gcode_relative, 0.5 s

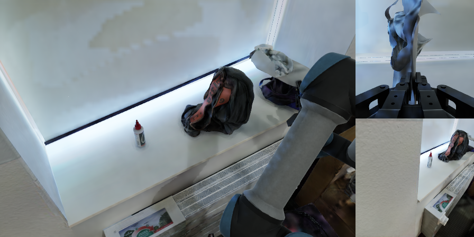R 573 -462 156, 90 -19 39, -37 14 92, 5. Camera -83 330 933, 64 -24 -73, -37 -93 -1

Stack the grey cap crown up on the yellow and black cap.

G91 G1 X-45.7 Y-10.3 Z-14.7 A-6.0 B1.1 C-14.5 S0.2
